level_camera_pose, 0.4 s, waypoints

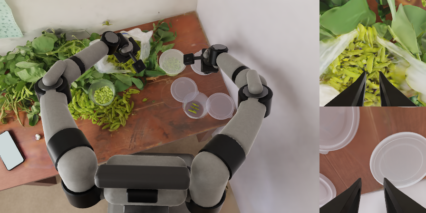R 216 1132 519, 1 100 0, 2 0 100, 33. L -134 1095 554, -9 99 9, -79 -2 -62, 20. Camera 1186, 1 96 29, 100 -1 0
R554783380501600500502500600033 L467774388491599509421498438020

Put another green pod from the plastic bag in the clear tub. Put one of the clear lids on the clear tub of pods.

R553793380500600500502500600034 L467783390492599509420499439021
